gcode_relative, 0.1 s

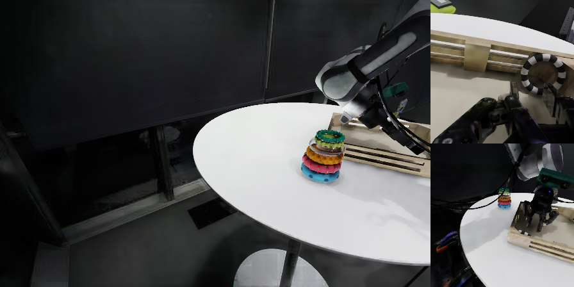R 446 -190 46, -81 -26 -53, -43 88 22, 35. Camera 284 561 360, 77 -43 -47, -51 -86 -4

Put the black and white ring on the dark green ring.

G91 G1 X-0.1 Y0.3 Z0.0 A0.0 B0.2 C0.1 S34.8
